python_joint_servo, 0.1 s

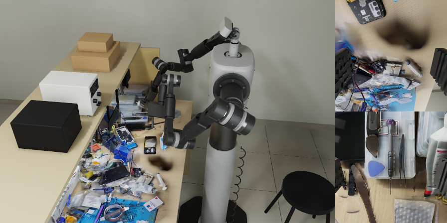R joints -49 63 44 -111 33 97 41, 514 -228 135, 43 9 -90, 20 -98 -1, 79. L joints -118 -113 161 -96 -16 144 21, 372 90 188, 6 34 -94, -98 18 0, 67. Camera 111 1552 1314, 12 -82 -56, -99 -14 0
right.servo_j([-0.863, 1.101, 0.767, -1.944, 0.579, 1.687, 0.722])
right.gripper.move(0.079)
left.servo_j([-2.068, -1.975, 2.808, -1.676, -0.275, 2.506, 0.361])
left.gripper.move(0.067)

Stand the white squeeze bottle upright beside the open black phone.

finish()
